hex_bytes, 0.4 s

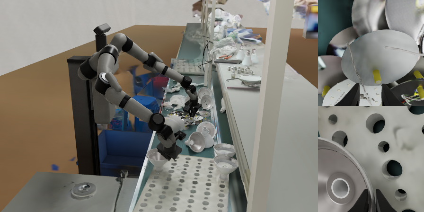R 47 760 1358, 0 86 51, 80 31 -52, 7. L 228 823 2063, -4 99 16, -83 -12 55, 20. Camera 879, 0 34 94, 100 0 0

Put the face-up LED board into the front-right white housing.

800800800800800800FFF7E081785588C8307FFC7A
